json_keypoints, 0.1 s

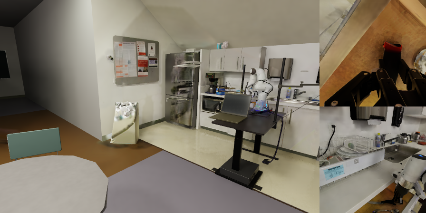R 332 289 -141, 15 11 -98, -60 80 0, 27. Camera -3007 -694 587, 71 67 -23, 69 -73 0
{"arm": {"points": [314.5, 276.4, -23.0, 346.1, 270.6, -140.9, 317.7, 308.0, -141.0]}}

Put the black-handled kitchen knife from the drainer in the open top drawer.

{"arm": {"points": [313.7, 275.0, -22.0, 338.1, 278.0, -140.0, 323.3, 297.5, -140.1]}}
